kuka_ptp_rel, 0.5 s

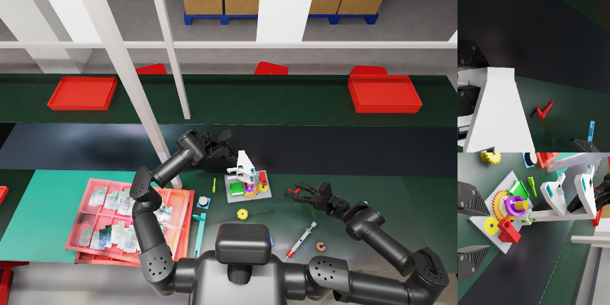R joints -81 -102 107 -125 -64 3 21, 420 -263 183, 55 65 -53, 76 -64 0, 43. L joints -82 32 -75 -79 41 44 -53, 568 0 214, 10 -63 -77, -99 -16 0, 22. Camera -89 12 1319, 53 3 -85, 3 -100 -2

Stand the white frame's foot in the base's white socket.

R: GRIP(43.7)
L: PTP_REL {A1 0.76, A2 -0.05, A3 -0.24, A4 0.41, A5 -0.27, A6 -0.89, A7 0.31}
L: GRIP(0.0)
